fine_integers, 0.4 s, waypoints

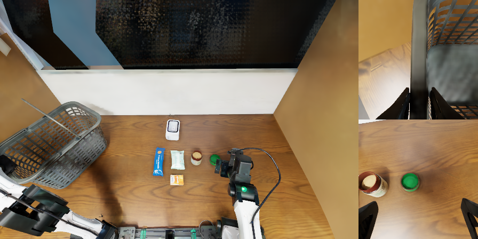R 269 -296 204, 74 -12 -67, -16 -99 0, 97. L 209 662 286, 30 48 -83, 84 -54 -1, 24. Camera -49 -47 916, 64 -1 -77, -2 -100 0
26898,-29639,20404,28002,-2301,12551,9671,20881,66171,28644,-24151,-13228,-7423,2373

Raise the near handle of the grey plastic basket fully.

26889,-29631,20405,28009,-2299,12540,9740,20895,66313,28811,-24120,-13206,-7464,3873
